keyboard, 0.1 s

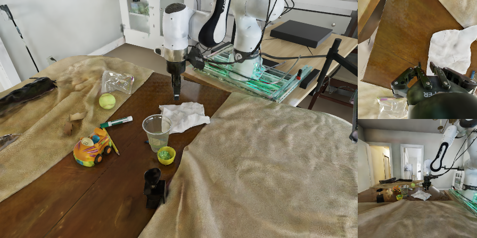R -7 561 824, 1 100 0, 7 0 -100, 35. Camera 605, 0 64 77, 100 -1 0

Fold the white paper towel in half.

> x1
